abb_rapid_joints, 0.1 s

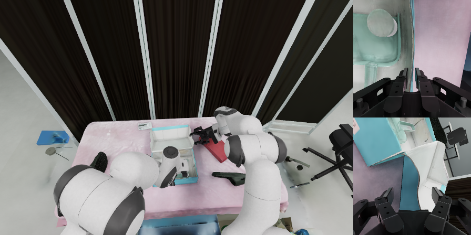R joints -3 43 -2 -98 65 106 107, 620 -105 98, -7 87 -48, 34 48 81, 68. L joints -17 -1 -14 -158 2 158 8, 342 49 94, 3 0 -100, -100 -8 -3, 14. Camera -57 38 1090, 66 -2 -75, -3 -100 0
T_ROB_R: MoveAbsJ [-3.3,42.5,-1.6,-98.4,65.2,106.2,106.9], vmax, fine, tool0;
T_ROB_R: g_MoveTo 67.8;
T_ROB_L: MoveAbsJ [-17.0,-0.6,-13.7,-157.9,1.7,158.4,8.3], vmax, fine, tool0;
T_ROB_L: g_MoveTo 14.1;

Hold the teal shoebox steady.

T_ROB_R: MoveAbsJ [-1.6,43.9,-0.5,-98.9,66.8,109.6,106.2], vmax, fine, tool0;
T_ROB_L: g_MoveTo 0.3;
